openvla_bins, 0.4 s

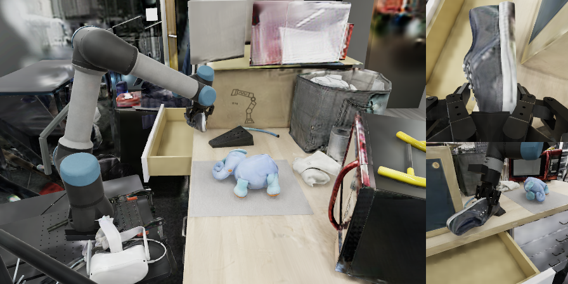R -73 -114 1480, -15 63 76, 94 -15 31, 60. Camera 657, 0 -89 -45

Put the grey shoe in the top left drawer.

90 122 146 128 143 136 62
